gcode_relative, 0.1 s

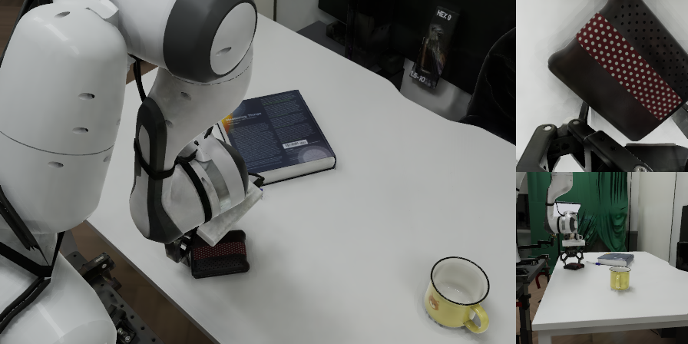R 344 155 2, 3 -2 -100, -99 -15 -3, 80. Camera -60 -417 938, 48 49 -72, 71 -70 0

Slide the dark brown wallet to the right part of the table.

G91 G1 X0.0 Y0.4 Z1.0 A0.0 B0.0 C0.0 S80.4
